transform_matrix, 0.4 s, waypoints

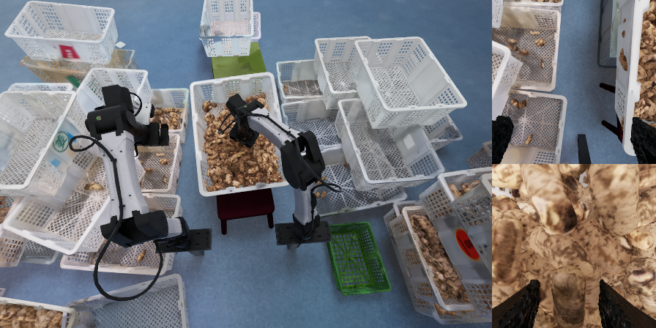R 360 -18 425, 21 12 -97, -49 -84 -21, 48. L 271 274 607, 44 0 -90, -1 -100 -1, 94. Camera -170 -18 1214, 47 -1 -88, -6 -100 -2
right matrix: 0.845 -0.493 0.209 0.360 -0.522 -0.844 0.122 -0.018 0.116 -0.212 -0.970 0.425; gripper: 0.048
left matrix: 0.900 -0.008 0.436 0.271 -0.010 -1.000 0.002 0.274 0.436 -0.006 -0.900 0.607; gripper: 0.094

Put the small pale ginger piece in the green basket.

right matrix: 0.843 -0.498 0.203 0.358 -0.526 -0.842 0.117 -0.017 0.112 -0.206 -0.972 0.424; gripper: 0.004
